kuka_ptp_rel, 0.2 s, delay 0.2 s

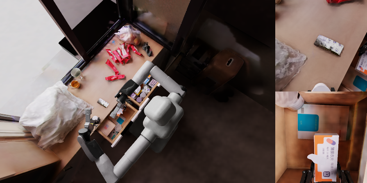R joints 95 5 -104 -92 80 65 14, 322 111 131, 1 15 -99, 100 3 1, 46. L joints -61 85 54 -104 -39 49 -63, 420 320 249, 30 -41 -86, -81 -59 0, 46. Camera 62 206 1534, 17 -22 -96, -79 -61 0

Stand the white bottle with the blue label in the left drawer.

R: PTP_REL {A1 -1.45, A2 -0.47, A3 -1.15, A4 0.87, A5 -0.83, A6 -1.09, A7 -0.54}
R: GRIP(42.4)
L: GRIP(42.4)
